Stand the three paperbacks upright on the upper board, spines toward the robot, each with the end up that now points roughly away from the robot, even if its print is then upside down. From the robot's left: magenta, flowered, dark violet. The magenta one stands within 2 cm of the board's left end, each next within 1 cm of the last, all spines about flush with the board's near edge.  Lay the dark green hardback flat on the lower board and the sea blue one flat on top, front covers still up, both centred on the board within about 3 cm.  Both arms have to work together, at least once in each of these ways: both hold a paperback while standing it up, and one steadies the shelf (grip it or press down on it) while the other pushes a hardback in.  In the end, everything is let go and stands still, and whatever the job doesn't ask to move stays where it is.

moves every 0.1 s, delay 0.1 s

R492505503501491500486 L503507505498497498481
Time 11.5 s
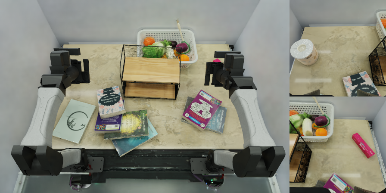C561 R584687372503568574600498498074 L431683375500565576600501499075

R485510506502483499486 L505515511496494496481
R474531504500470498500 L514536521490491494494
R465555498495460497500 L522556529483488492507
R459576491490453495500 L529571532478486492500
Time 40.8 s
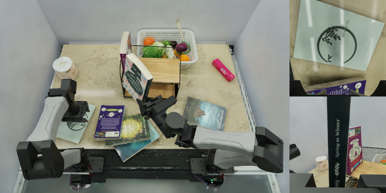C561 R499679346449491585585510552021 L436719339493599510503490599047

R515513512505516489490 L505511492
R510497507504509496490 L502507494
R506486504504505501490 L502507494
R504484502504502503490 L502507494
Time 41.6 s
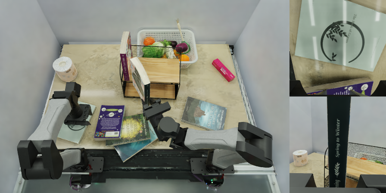C561 R503685348459494591591498541021 L437722337493599508503492600047

R500487500502500503490
R500488500501500503490
R500488500501500503490
R500489500501500503490
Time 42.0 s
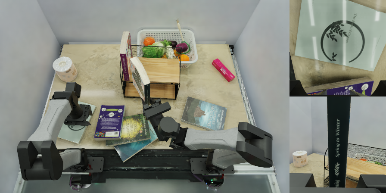C561 R503685348459493591591497540021 L437722337493599508503492600047

R499491500
R499493501
R498494501
R498495501
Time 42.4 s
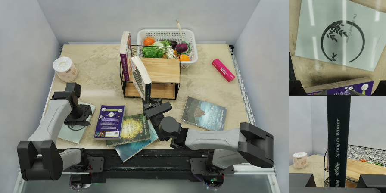C561 R504683348460492591591498540021 L437722337493599508503492600047

R499496501
hold
hold
hold
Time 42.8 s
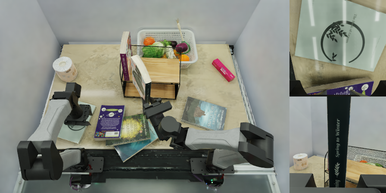C561 R503682348460492591591499540021 L437722337493599508503492600047

R501503507499506501490 L501504504501500500500
R501506514497513501490 L502509507502501500500
R494514527495521499490 L503520505
R487525537493526497490 L504530499
R483530541493527496490 L508530491494499499500
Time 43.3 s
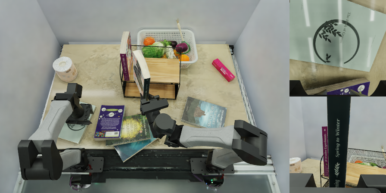C561 R501680353472492596596501529021 L438726340493599514504487599047

R486529544495527497490 L512525486493497499500
R488524542497525498490 L518514488495497499500
R489521541498522499490 L523506490497496499500
R489520536498517498490 L527500492498496500500
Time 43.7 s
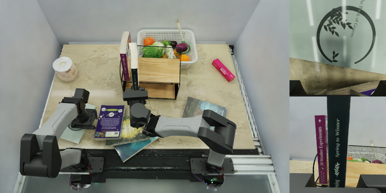C561 R492685366495496600600501505021 L442733337492599509505491599047

R490521533498513498490 L534498490498495497500
R494522527498508497490 L537497487497497494500
R497523523498505496490 L536496486497499493500
R499523516498503496490 L524490486495502493500
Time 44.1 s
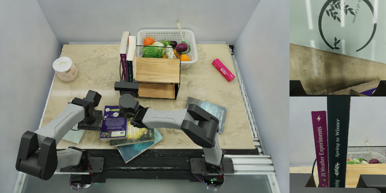C561 R488686376508496600600503492021 L449733335487598511505489599047

R500522512498502496490 L513485487494505493500
R500521508498501496490 L508474498499510486507
R500519506498501496490 L506465512507514480507
R500519505498501496490 L507462520515522474500
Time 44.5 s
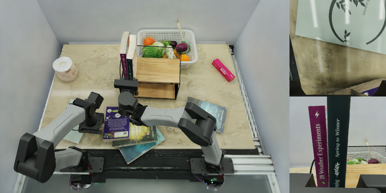C561 R488687378510496599600503491021 L451730331492599507508494600052

R500519505498501496490 L509466520520530472500
R500520505498501496490 L510471515523539474500
R500520505498501496490 L510476506523544477500
R501517504498501496490 L509481498523548481500
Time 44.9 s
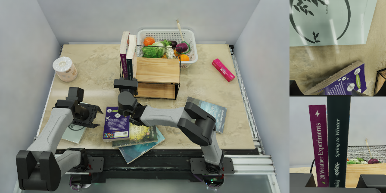C561 R488689379510497599600501490021 L450720339523593528527467590054

R501510503 L508484496524549483500
R501503501 L507488496524549483500
L505488499526548482500
L504486505528545481500
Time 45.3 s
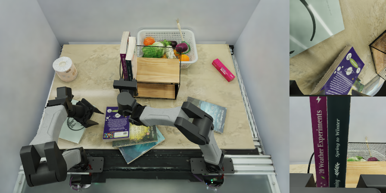C561 R488692380510497599599499489021 L450719338547584528551449569054

L503483510530543479500
L502486515530539477500
L501490519530535475500
L500496523526527476500
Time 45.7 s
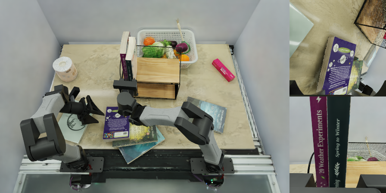C561 R488692380510497599599499489021 L451718338576563513557424532054

L499501527524519478500
L498501524519511484500
L497500520514505490500
L497497515510502494500
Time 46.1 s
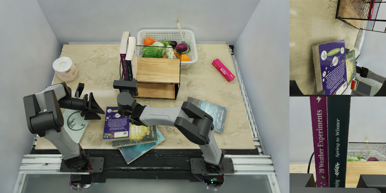C561 R488692380510497599599499489021 L452720343588547506547412511054

L497496512506500496500
L497496510504499497500
L497496509503499497500
L497495509502499497500
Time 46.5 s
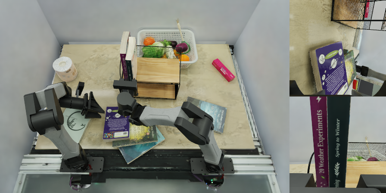C561 R488692380510497599599499489021 L452720343588546507546411507054

L497496509502498497500
L497497507502498498500
L498498504
L499499502
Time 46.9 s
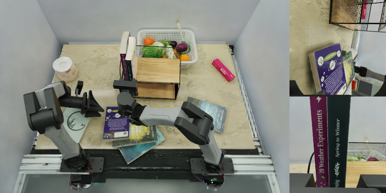C561 R488692380510497599599499489021 L451719345589544509544410506054

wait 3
R500501500
R500502500
R500503500500500500524
R500505500500500500524
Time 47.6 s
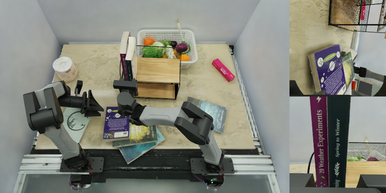C561 R488692380510497599599499489021 L451719346590544509543410506054

R500505500500500500522
R500506499 L500501500
R500507498 L500503498500500501500
R500506498 L500505495500500502500
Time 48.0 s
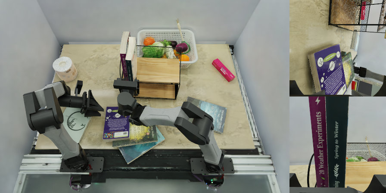C561 R488691380511497599599501489044 L451719346590544509543410506054

R499506491499498499518 L501509487500499503500
R498506485499496499518 L502513479499499504500
R499507476499494499508 L503513471498498505500
R499507468499493499500 L503512470498498506500
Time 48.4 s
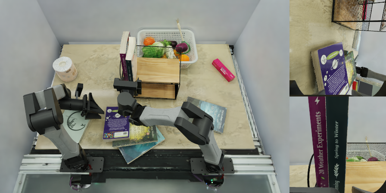C561 R488692379510497599599500490064 L451722342589544510544410507054

R499502466499492499500 L503512470498498507500
R500497469500493499500 L503513469498498507500
R504492479500495500500 L503513470497498506500
R505491487499497499500 L503512472497498506500
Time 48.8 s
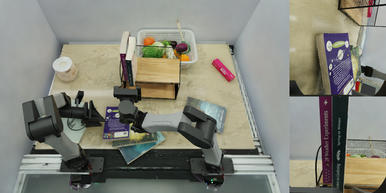C561 R487692371503497600600500497062 L453725333587548511547412509054

R506491492499498499460 L502509479498498505500
R505490494500499500460 L501506484498499504500
R504493495500499501462 L500505491499499503500
R503495495500499500483 L500504493
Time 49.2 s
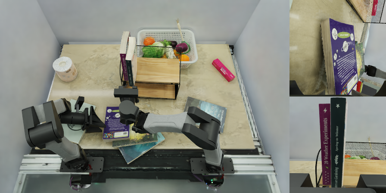C561 R488689370503497600600499497004 L453727327585551511549414512054

R503496495500499500505 L500504495
R503496495 L500503495
R503496495 L500503495
R503496495 L500503495
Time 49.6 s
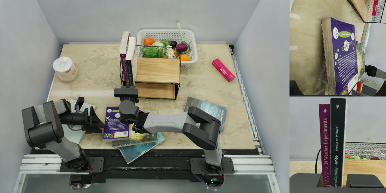C561 R488689370503498600600499497008 L453728327585551512550414512054

R503497495 L500502497
R502501496 L500502498
R501506497
R500507498
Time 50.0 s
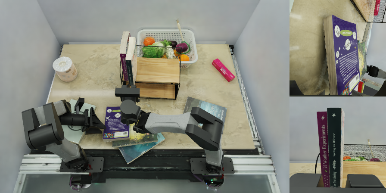C561 R488687369502497600600501498009 L453728326584552512551415512054

R500505499
R500502500
R499502500
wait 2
R499501503 L502501503
R499500505500501499500 L504502506501498500500
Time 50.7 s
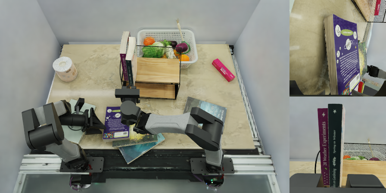C561 R489688368502497600600500498009 L453729326584553512552415512054

R499498511500502499500 L510504506
R499497517500503500500 L516503504
R497495521500504501500 L521502502497499497500
R497494526501505502500 L523501502496499496500
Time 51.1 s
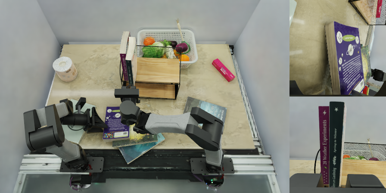C561 R489687370503498600600497497009 L456732329582555516554416508054

R498498528501505502500 L524501500495499496500
R498502527500505501500 L524500498494499495500
R497502525500505501500 L522498494492499495500
R497501523501504501500 L520498490491500496500
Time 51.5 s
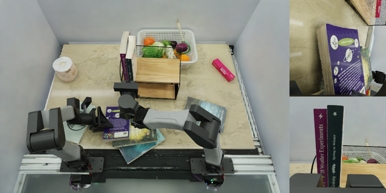C561 R489686374507498600600498493009 L461733331583553516553416507054

R498502519501503502500 L514492488493501497500
R498502515 L509487488495501498500
R498502513 L506479491499502499500
R498502513 L506475494502502499500
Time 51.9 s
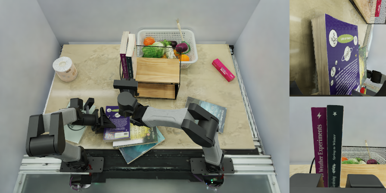C561 R489687377509498600600499491009 L465731328584553514552415511054

R498502513 L505475499505502499494
R497502513 L504476504506502499494
R498501510 L504479506505502499489
R498501505 L504481507505502499493
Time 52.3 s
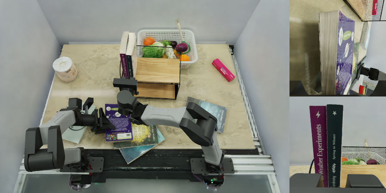C561 R489687379510498599599499490009 L465725326583553516553415507043

R498500502 L505483506504502498488
L505483505503502498500
L505484505503502498465
L505485505504502498472
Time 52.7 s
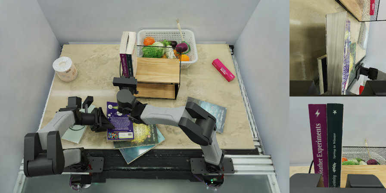C561 R489687380511497599599499489009 L466722326584552517552415505023

L504488504502503499478
L501495501501503502481
L499490499500503503482
L498483497499502503483
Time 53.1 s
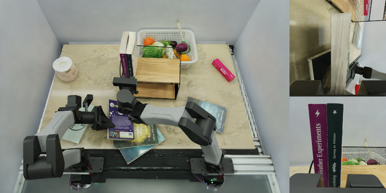C561 R489687380511497599599499489009 L467718326586549516549413505018

L498477502502502504484
L498470508506502502490
L499473512508502500490
L501477511509502498490
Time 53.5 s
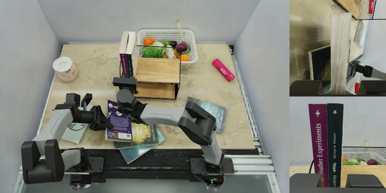C561 R489687380510497599599499490009 L466714325582555515555417508017

L503482508507503496490
L504484505505503496490
L504484505505503496490
L504484506505502495490
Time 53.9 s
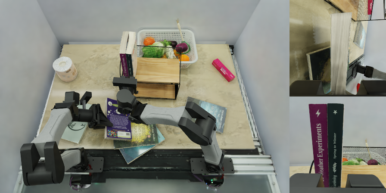C561 R488687380510497599599499490009 L465713326582556515555417506017

L504484506505502495490
L505486505504502495490
L504489502503502496490
L503493500501501497490
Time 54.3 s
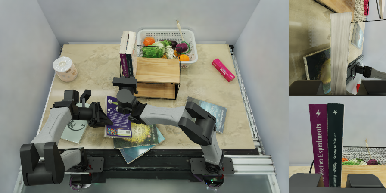C561 R488687380510497599599499490009 L466711327583553516554416503017

L502497500
hold
hold
hold
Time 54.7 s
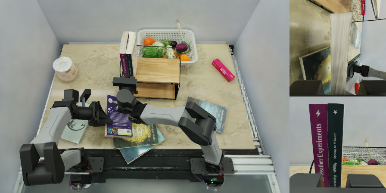C561 R488687380510497599599499490009 L466709327584551516552415502017

hold
R498500493500498500500 L500500500
R496501486500496500500
R494500476498486501540 L500497495500503498490
R494500468495476502540 L500493490501506496490
R504494464490467509540 L500482493506509489490
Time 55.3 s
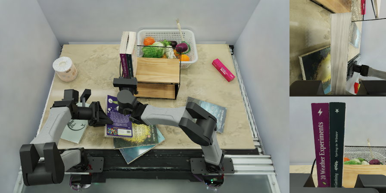C561 R488689378504499600600498496034 L466709326585551515551414502017

R511481466486462519525 L499473500512511483490
R517479463482461528512 L501473517519509480490
R523485463478463532500 L504478532526506479490
R520499453474463532500 L511489529524505484490
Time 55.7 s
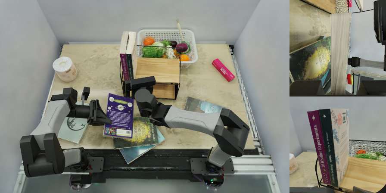C561 R496683369466513593593519531069 L467701328593535510536408486017

R515510443471463531500 L517497521517504488490
R512512434470462530500 L523501505507505491490
R512510429470462530500 L526504489496504493490
R515505424472462529500 L527502480490503494490
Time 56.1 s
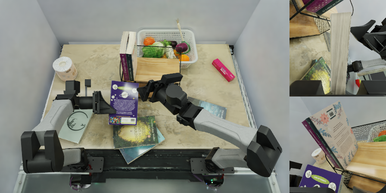C561 R504683356434518573568556548069 L473700337597522512525414455017

R517503421472461528500 L526499479489502494490
R521501419475459526500 L525495475487502493490
R524501418478458523500 L524494474485501493490
R528508422481461516500 L521490469484501492490
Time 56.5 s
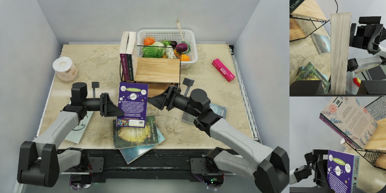C561 R512679339411504544529581551069 L483695332599512506513417446017

R531514427483464511500 L520487467483500492490
R526517444487473505500 L515487464482501491490
R520519459489481502500 L513488464482501491490
R511517472492488500500 L508497473481499495490
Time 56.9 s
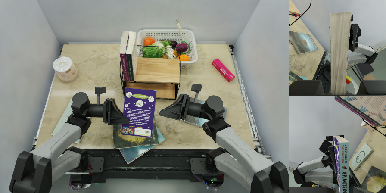C561 R520679326402497521508588548069 L488688320600500496498417444017

R506515481494493499500 L505503482481497497490
R503513486496496499500 L503506497486494499490
R503512490497499499500 L503507506489492500490
R503512492 L503507510492491500490
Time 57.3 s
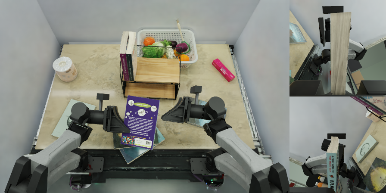C561 R521680322401497513503589545069 L489686310599496489492411455017

R502512493 L503508510494491500490
R501510496 L503508510495491500490
R501506498 L503508510496491500490
R500503499 L503506510497492500490
